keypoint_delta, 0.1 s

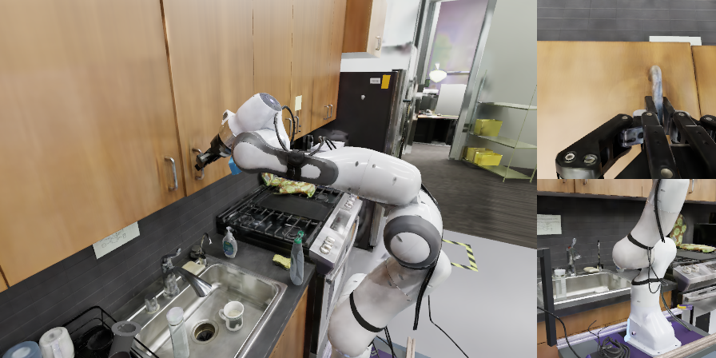R -224 276 827, -68 64 36, -46 0 -89, 12. Camera 877, 0 36 93, 100 0 0

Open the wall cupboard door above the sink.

R528502495494502484506502505
